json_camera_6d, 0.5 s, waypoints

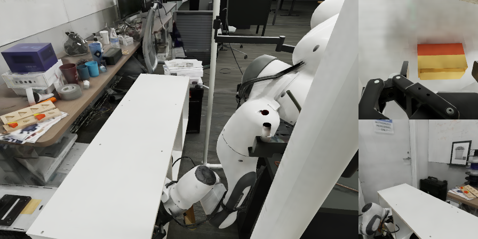R -119 399 738, -58 69 44, 10 59 -80, 88. Camera 497, 0 -80 -60
{"arm": {"position": [-0.119, 0.399, 0.738], "rotation": [0.810, 0.419, 0.409, 0.096, 0.593, -0.799], "gripper": 0.088}}

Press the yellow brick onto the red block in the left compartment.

{"arm": {"position": [-0.077, 0.382, 0.721], "rotation": [0.841, 0.493, 0.225, -0.061, 0.499, -0.865], "gripper": 0.088}}
